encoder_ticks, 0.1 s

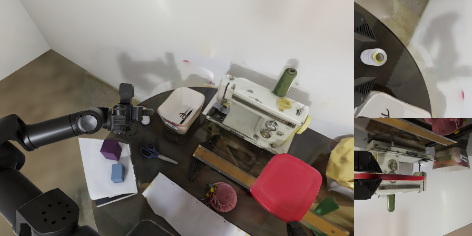R joints -18 -118 74 -134 24 -1 -55, 344 -294 200, 81 59 -4, 3 2 100, 11. L joints -59 88 -59 -125 131 18 68, 490 394 144, 57 25 -79, 41 -91 0, 65. Camera 123 -20 899, 46 28 -84, 50 -86 -1
1840,702,2895,521,2324,2032,1422,11,1380,3051,1373,621,3542,2253,2826,65

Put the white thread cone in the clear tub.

1840,702,2895,521,2324,2032,1422,0,1386,3062,1367,608,3540,2234,2827,66
